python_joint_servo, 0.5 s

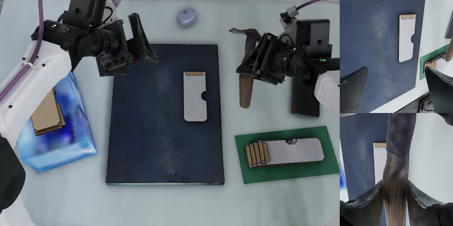R joints 5 103 73 -19 -27 25, 435 -179 128, 55 50 -67, 2 -81 -59, 31. L joints -19 110 95 -40 20 -34, 421 84 177, 42 -50 -76, 3 -83 56, 84. Camera -4 2 880, 39 1 -92, 2 -100 0
right.servo_j([0.084, 1.806, 1.278, -0.325, -0.475, 0.443])
right.gripper.move(0.031)
left.servo_j([-0.323, 1.912, 1.662, -0.699, 0.351, -0.596])
left.gripper.move(0.084)

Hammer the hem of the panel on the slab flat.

right.servo_j([0.160, 2.026, 1.569, -0.685, -0.124, 0.167])
right.gripper.move(0.018)
